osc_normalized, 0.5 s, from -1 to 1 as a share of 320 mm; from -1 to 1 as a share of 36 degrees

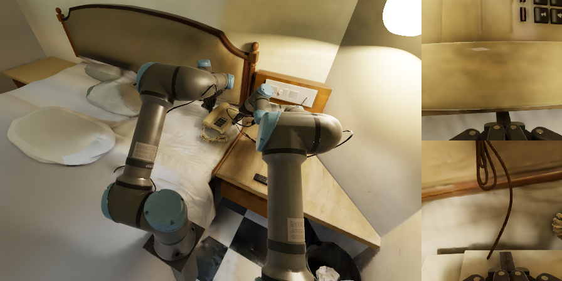R 713 327 296, 7 48 -87, -99 16 1, 0. L 741 501 295, -3 -17 -99, -99 16 1, 0. Camera -206 -9 1044, 65 35 -68, 47 -88 0

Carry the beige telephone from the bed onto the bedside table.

[-0.026, -0.087, -0.001, 0.000, 0.001, -0.038, 1.00, -0.015, -0.090, 0.000, -0.004, -0.007, -0.035, 1.00]
